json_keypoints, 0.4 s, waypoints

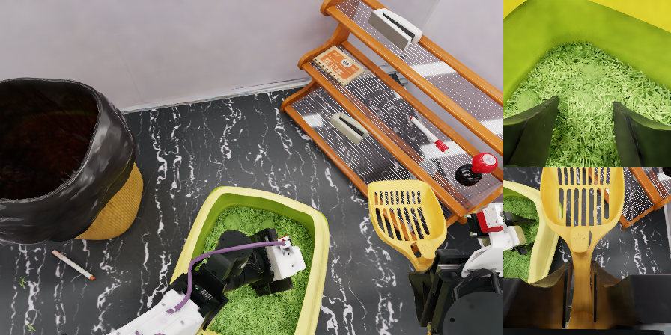R 173 -244 298, 75 -12 -65, -16 -99 0, 24. L 277 -86 33, 19 -84 -50, -98 -13 -16, 65. Camera 150 -7 743, 44 -7 -89, -17 -98 -1
{"right": {"points": [82.8, -229.7, 376.0, 176.2, -222.7, 297.9, 169.1, -265.8, 297.8]}, "left": {"points": [254.6, 15.6, 93.2, 235.7, -91.0, 26.0, 319.2, -80.1, 39.5]}}

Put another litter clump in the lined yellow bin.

{"right": {"points": [82.7, -229.6, 376.1, 174.3, -234.4, 298.0, 171.1, -254.1, 298.0]}, "left": {"points": [252.5, 12.9, 93.0, 232.3, -94.3, 27.0, 316.2, -84.6, 41.3]}}
